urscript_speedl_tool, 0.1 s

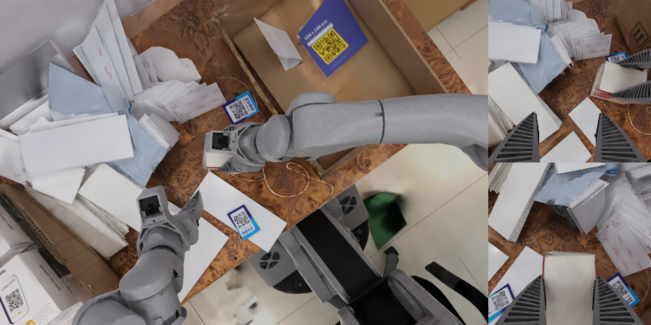R -48 915 83, -37 93 2, 5 0 100, 78. L -150 827 -38, -9 94 33, 96 0 26, 96. Camera 1050, 0 100 6, 100 0 0

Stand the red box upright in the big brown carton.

speedl(in_tool([0.000, 0.005, 0.000, 0.00, 0.00, 0.00]), a=5) # right
rq_move(137) # right
speedl(in_tool([0.000, 0.000, 0.000, 0.00, 0.00, 0.00]), a=5) # left
rq_move(48) # left
